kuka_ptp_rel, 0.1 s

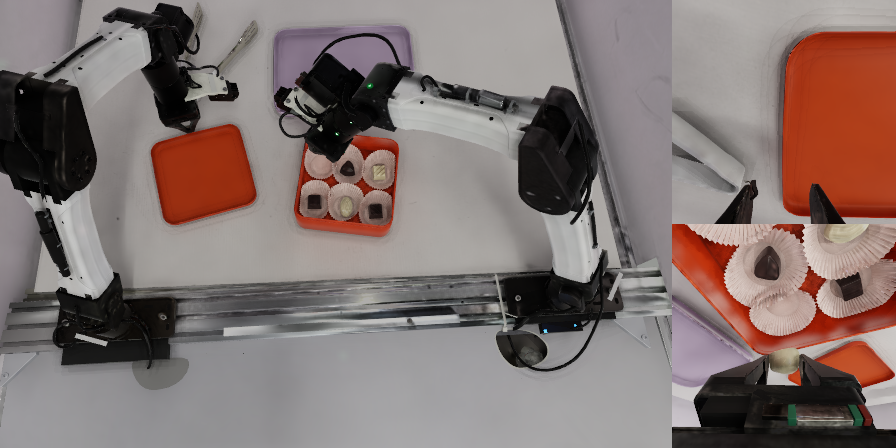R joints 55 121 101 -43 -1 -2, 293 24 100, 22 36 -90, -85 53 0, 29. L joints -18 119 93 -63 0 59, 377 280 62, 0 0 -100, -97 -23 0, 32. Camera -151 18 890, 34 -2 -94, -6 -100 0

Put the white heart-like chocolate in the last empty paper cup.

R: PTP_REL {A1 -0.02, A2 0.72, A3 -1.87, A4 2.41, A5 -0.10, A6 -0.06}
R: GRIP(23.9)
L: GRIP(31.5)
